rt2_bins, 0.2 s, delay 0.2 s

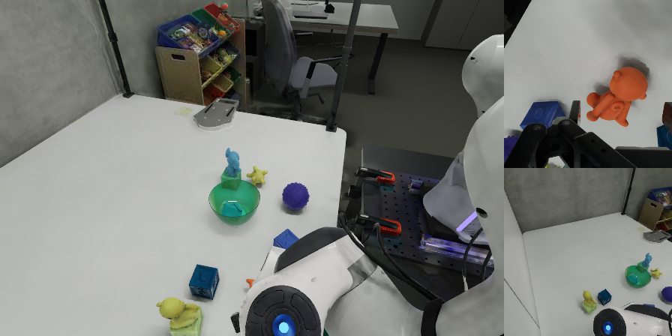R 386 311 85, 11 -42 -90, 76 62 -20, 80. Camera 347 554 663, 22 -73 -65, -96 -29 0

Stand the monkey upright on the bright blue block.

0 129 131 128 125 118 114 39
